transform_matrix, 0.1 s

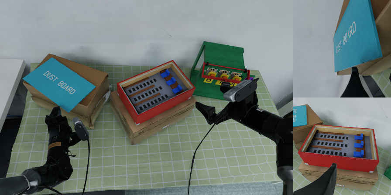R 315 -240 345, 70 51 -50, 59 -81 0, 100. L 308 249 188, 93 25 -28, -23 -20 -95, 46. Camera 5 2 849, 51 -7 -86, 1 -100 9
right matrix: 0.403 0.592 0.698 0.315 0.298 -0.806 0.511 -0.240 0.865 0.002 -0.501 0.345; gripper: 0.100
left matrix: 0.291 -0.231 0.928 0.308 -0.948 -0.200 0.248 0.249 0.128 -0.952 -0.277 0.188; gripper: 0.046

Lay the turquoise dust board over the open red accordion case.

right matrix: 0.403 0.592 0.698 0.315 0.299 -0.806 0.511 -0.240 0.865 0.003 -0.502 0.345
left matrix: 0.312 -0.220 0.924 0.327 -0.940 -0.211 0.268 0.237 0.136 -0.952 -0.273 0.187
